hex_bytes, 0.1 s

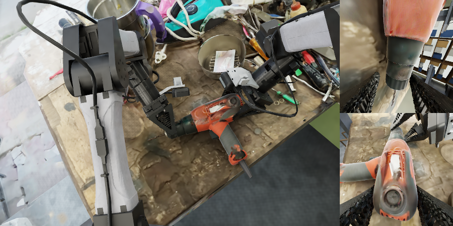R 23 637 355, -75 62 -25, -31 1 95, 69. L -141 644 309, 42 60 -68, 32 -80 -51, 57. Camera 677, -19 86 48, 98 22 0

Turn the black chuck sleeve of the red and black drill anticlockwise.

80080080080080080067D8157CC7B59B18268155E0
